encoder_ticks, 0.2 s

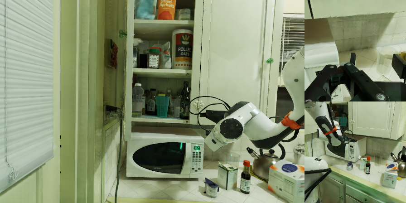R joints 1 -22 -11 -151 -121 142 -47, 529 -167 306, 72 -63 -29, -66 -75 0, 63. Camera -86 509 516, 91 -42 -5, -41 -91 4
2061,1794,1925,335,676,3669,1510,63

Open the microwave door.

2118,1846,1979,265,564,3551,1683,88
